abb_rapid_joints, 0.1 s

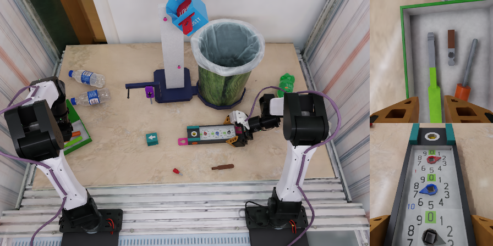R joints -3 120 62 -38 -60 -101, 319 -175 23, -2 86 -50, 100 4 3, 68. L joints 18 114 81 -69 -16 -105, 288 445 61, -28 22 -94, 85 50 -14, 18. Camera -168 -5 967, 49 0 -87, -2 -100 -1
T_ROB_R: MoveAbsJ [-2.5,120.5,61.7,-38.4,-59.9,-100.7], vmax, fine, tool0;
T_ROB_R: g_MoveTo 68.0;
T_ROB_L: MoveAbsJ [17.7,113.8,81.0,-68.9,-16.4,-104.6], vmax, fine, tool0;
T_ROB_L: g_MoveTo 18.5;

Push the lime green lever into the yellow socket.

T_ROB_R: MoveAbsJ [-2.5,120.4,62.0,-38.8,-58.7,-100.9], vmax, fine, tool0;
T_ROB_R: g_MoveTo 26.8;
T_ROB_L: MoveAbsJ [19.0,116.1,79.3,-66.3,-15.7,-104.9], vmax, fine, tool0;
T_ROB_L: g_MoveTo 18.2;
